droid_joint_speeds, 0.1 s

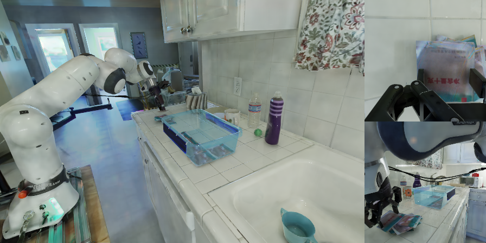R joints 20 60 37 -55 -54 90 -119, 639 368 52, 11 -42 -90, -15 -90 41, 64. Camera 156 -695 438, 47 79 -38, 84 -53 -7

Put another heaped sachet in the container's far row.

[-0.35, -0.37, 0.17, -0.55, 0.22, 0.25, 0.25, 0.38]
